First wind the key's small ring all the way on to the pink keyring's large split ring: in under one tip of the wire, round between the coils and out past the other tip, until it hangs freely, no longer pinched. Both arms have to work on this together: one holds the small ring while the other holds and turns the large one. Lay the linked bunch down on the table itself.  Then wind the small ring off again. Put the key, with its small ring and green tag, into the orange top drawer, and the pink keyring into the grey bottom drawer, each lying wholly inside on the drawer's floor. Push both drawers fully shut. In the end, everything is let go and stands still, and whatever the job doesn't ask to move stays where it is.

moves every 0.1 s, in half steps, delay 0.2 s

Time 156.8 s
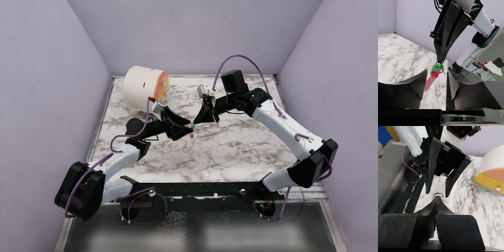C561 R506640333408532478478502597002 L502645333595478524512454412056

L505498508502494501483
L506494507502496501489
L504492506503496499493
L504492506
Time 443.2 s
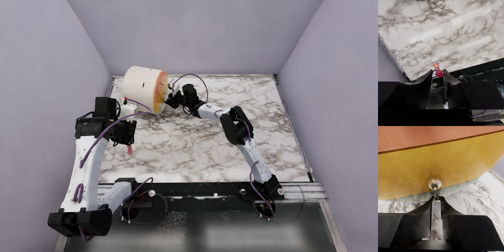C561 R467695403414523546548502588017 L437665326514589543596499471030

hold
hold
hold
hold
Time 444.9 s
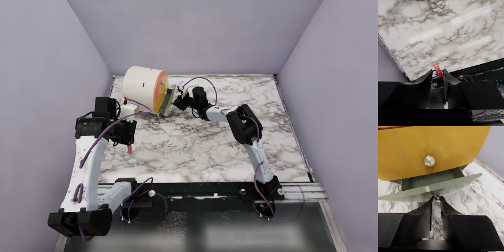C561 R480695401414520547548501588017 L437665326514589543596499471030

R545498483
R542498486
R538498484
R535496486
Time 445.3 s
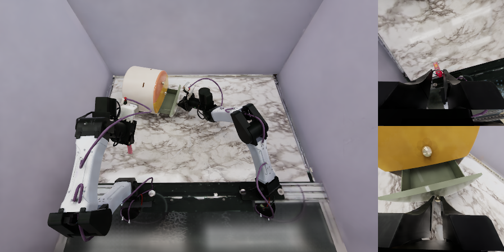C561 R486695399414520547548501588017 L437665326514589543596499471030

R528498487
R528498487
R528496487
R533496487
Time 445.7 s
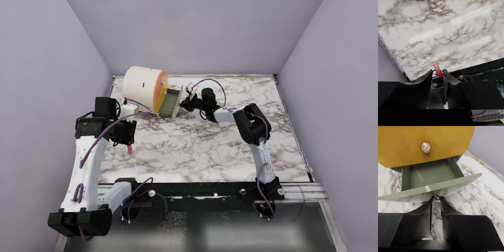C561 R490695398414520547548501588016 L437665326514589543596499471030

R528496487
R521498489
R517496489
R514496490
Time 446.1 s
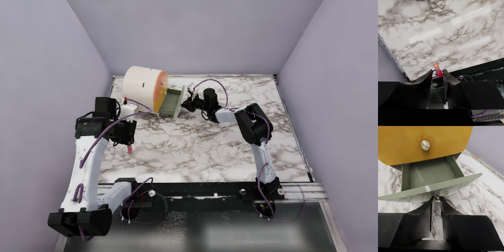C561 R492695398414520547548501588016 L437665326514589543596499471030

R514496490
R514496490
R512496490
R507496492
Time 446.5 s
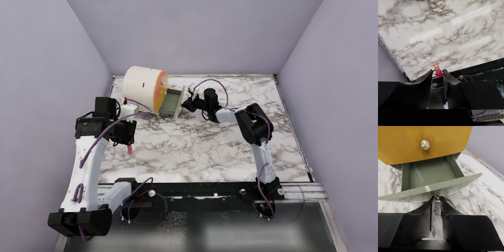C561 R493695398414521547548501588016 L437665326514589543596499471030

R502496494
R498496495
R495496496
R495496496
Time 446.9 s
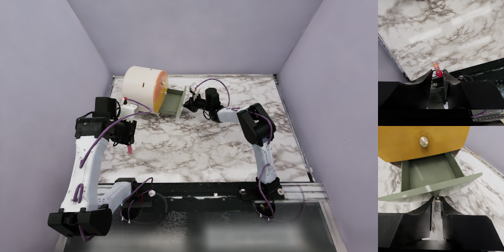C561 R495695397415523547549501587016 L437665326514589543596499471030

R493496495
R495496496
R495496496
R496498499
R496496499
R496496499
R496496499
R498496499
R498498499500500500514
R498496499502500501509
R498498499502500501507
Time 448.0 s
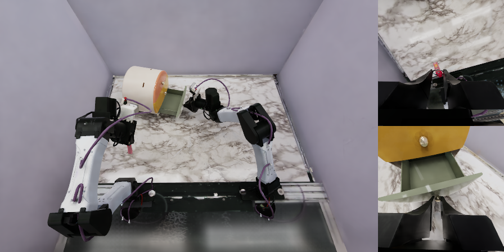C561 R495695397415523547549501587017 L437665326514589543596499471030

R502494507
R501492509506504500500
R502492507506504500500
R501492509506504500500
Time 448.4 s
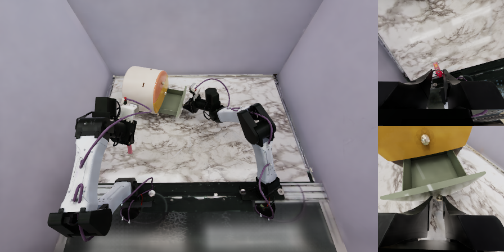C561 R494695396414524545547503588025 L437665326514589543596499471030

R502494507506504500510 L519492522502500501490
R502492507506502502510 L539484545504500500490
R500494506504502501508 L554476566507500498490
R500494506 L539476562509496499490
R511494500 L536472567513492499490
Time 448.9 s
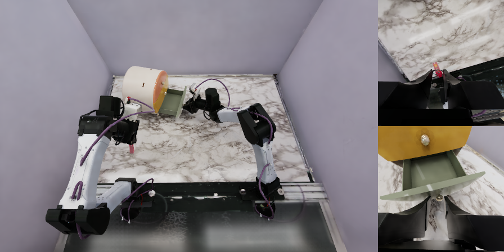C561 R494695396414524546548503588034 L441665328515590541595499468030

R520492493 L540470569513492499490
R528490487 L553464580514494497490
R521488489 L543470568513494499490
R528488494 L541472567514492497490
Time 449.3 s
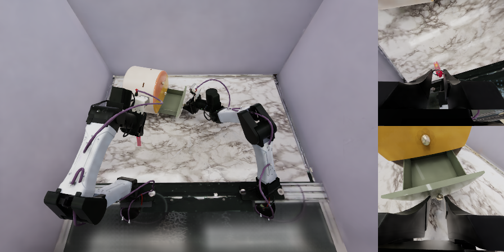C561 R495695395414523546548502588034 L448662336516589543594499467030

R536492495 L545470568513492499490
R544498491 L555464581514494497490
R534498494 L543470568514494497490
R537496493 L543472568514494497490
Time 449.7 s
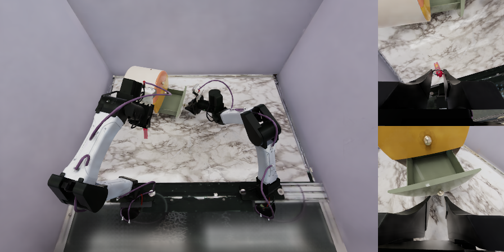C561 R499693393415523547549502587034 L455659344517587546594499467030

R542498490504494500500 L543470566513494499490
R552504488503494499500 L557464580514496497490
R541502492 L545474566511496498490
R543502493502494501500 L543476566511496498490
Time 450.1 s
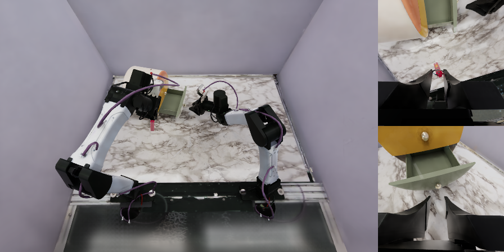C561 R505693392416523548550503587034 L463656353518585549594499466030

R547502490502494501500 L545472566511494498490
R556508487502492501500 L558464578514496497490
R546504492502494501500 L546474560511496498490
R526500495502494501500 L534484562509498499490
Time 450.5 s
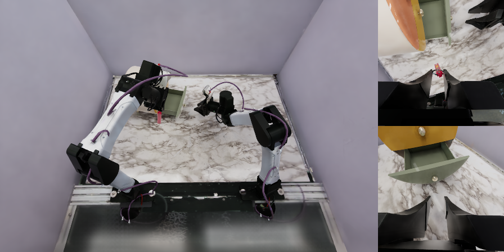C561 R512694392416523549551503586034 L470653362519583552594499466030

R505500493502492501500 L527486570509498499490
R498502493503492499500 L529482582511500498490
R498504493501492498500 L524492588509502499490
R498504493501492498500 L520500589506506500490
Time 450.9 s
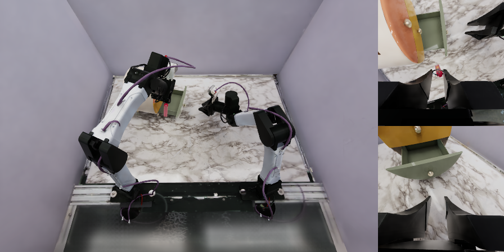C561 R518693392416522550551502586034 L477651372521581555594499465030

R498504493 L516498583506508500490
R498506495 L506506573506508502490
R499506497 L505512555503508503490
R501506498 L506512545503508503490
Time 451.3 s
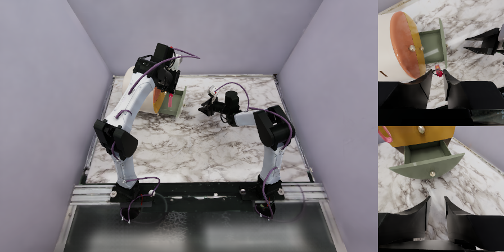C561 R517693391414522547548501588034 L481651385522579557593500464030

R502506501 L505508536503506503490
R502506501 L505512527503504503490
R502504501 L500512522502502505490
L499512521504502506490
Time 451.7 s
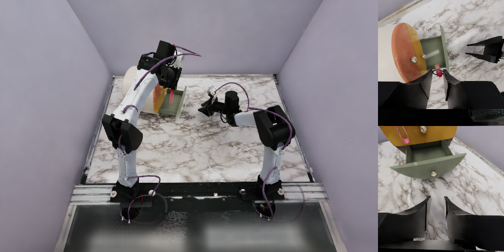C561 R517693391414522546547501588034 L482654391523579557592501462030

L500514523504502506490
L501514526506502507490
L503514527507502505490
L503512527507500505490
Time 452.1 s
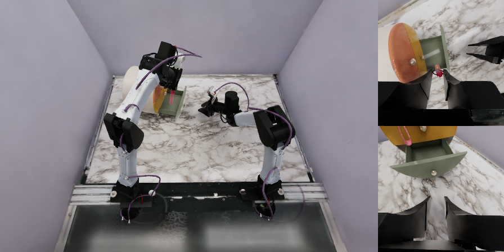C561 R517694390414523546547502588034 L482656392522580556592502461030

L502510524507500505490
L500510522505500504490
L499508519505500504490
L498506516505500504490
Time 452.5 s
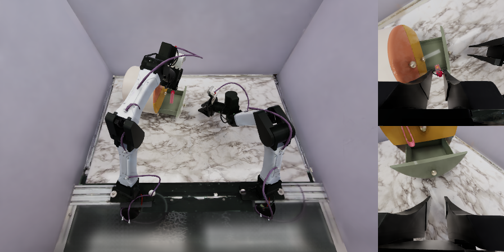C561 R517694390414523546547502588034 L482657394522580556592503461030

L500504517505500504490
L498504516505500504490
L499504515
L500500511
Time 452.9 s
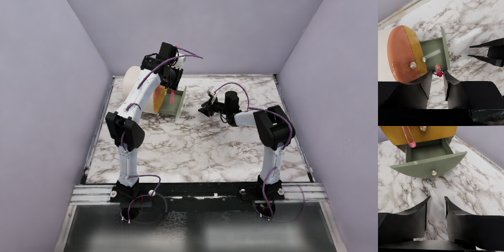C561 R517694390414523546547502588034 L482658394521580557592503461030

L500494506
L501492503
L499492502
L502492501
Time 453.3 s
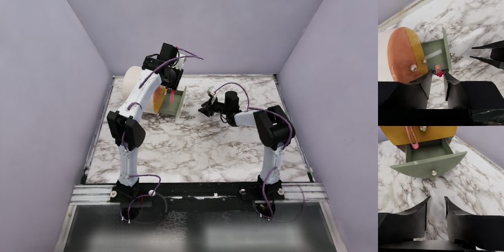C561 R517694390414523546547502588034 L482659396520579557592505461030

L500494500
hold
L499504497
L499504497
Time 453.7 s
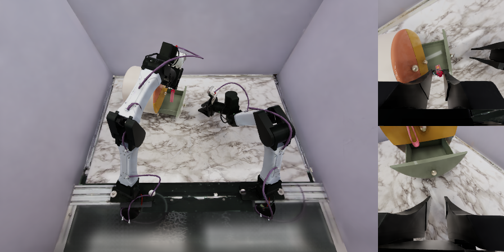C561 R517694390414523546547502588034 L482658396520578559592505461030

L501504496
L501504496
L501504496
L499504497
L499504497
L499504497
L498524495502500507490
L496546494503500514490
L495562492505500521490
L496542494513502522490
L503508514522502521490
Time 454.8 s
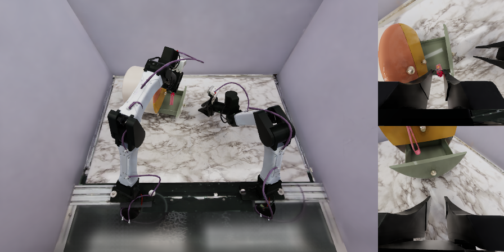C561 R517694391414523546548501588034 L481667395516582555592508461030

L503486531527502519490
L503488548523500519490
L502504556517500522490
L504522563511498521490
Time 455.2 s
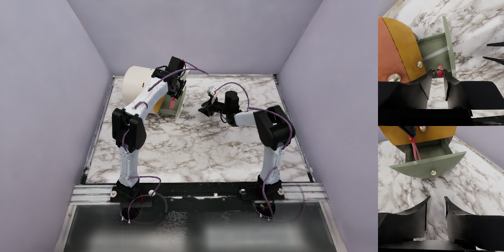C561 R517694391414523546548501588034 L482674396509581558590519460030

L507532565508500518490
L505542553503500516490
L504546546501500515490
L500540539500498511490
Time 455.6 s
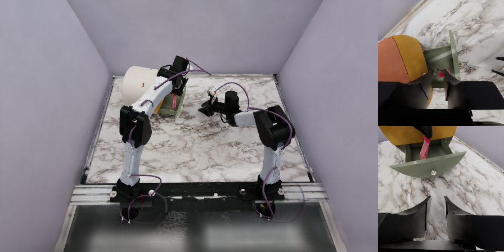C561 R517694391414523546548501588034 L483677405502578563588529461030

L497532531501498509490
L495516519
L496516516
L496514516
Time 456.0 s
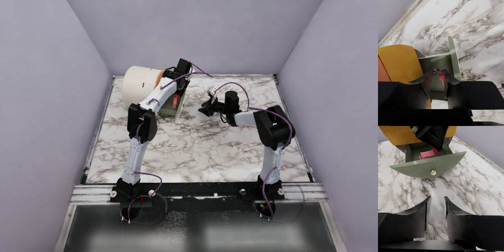C561 R517694391414523546548501588034 L484686410499579561586532461030

L497514518
L497516518
L494520515501498503490
L493522512
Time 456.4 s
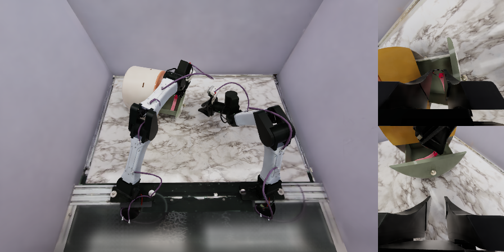C561 R517694391414523546548501588034 L484688412498579561586532460030

L492524510
L489520511
L490514509
L489514507
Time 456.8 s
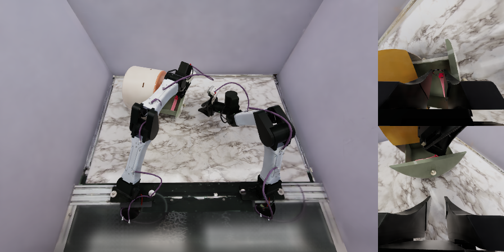C561 R517694391414523546548501588034 L485691412498579561586533460030

L488514504
L488514504
L487514501
L489512502
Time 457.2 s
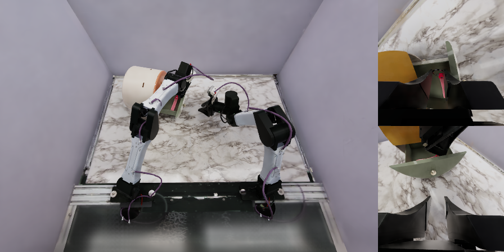C561 R517694391414523546548501588034 L485691413499578562586533461030

L491510501
L497502501
hold
hold
